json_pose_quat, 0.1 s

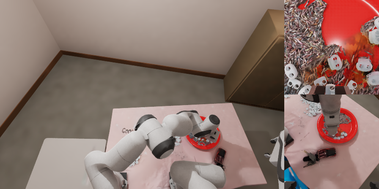R 113 -625 370, 21 24 -95, 74 -67 0, 78. L 303 -405 43, 1 0 -100, -60 -80 -1, 10. Camera -107 20 1199, 57 1 -82, -1 -100 -2
{"right": {"position": [0.113, -0.625, 0.370], "rotation": [0.066, -0.902, -0.401, -0.148], "gripper": 0.078}, "left": {"position": [0.303, -0.405, 0.043], "rotation": [0.003, -0.949, 0.316, -0.006], "gripper": 0.010}}

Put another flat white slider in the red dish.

{"left": {"position": [0.301, -0.411, 0.034], "rotation": [0.000, -0.947, 0.320, 0.003], "gripper": 0.024}}
